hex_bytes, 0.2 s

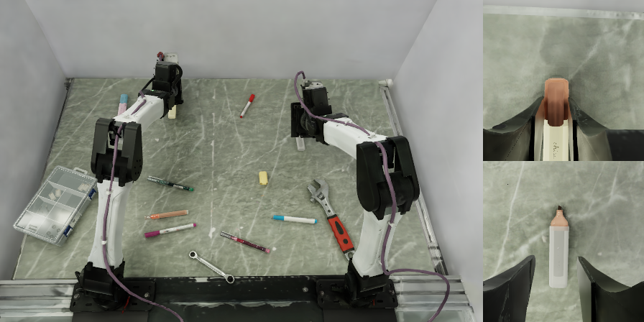R 214 890 665, -4 72 69, 100 0 6, 44. L -208 916 820, -6 58 81, 100 1 7, 23. Camera 950, 2 85 52, 100 -3 0

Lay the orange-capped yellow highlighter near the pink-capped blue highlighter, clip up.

7FA7FE7FD8008008008117F17F7806803805825FFF
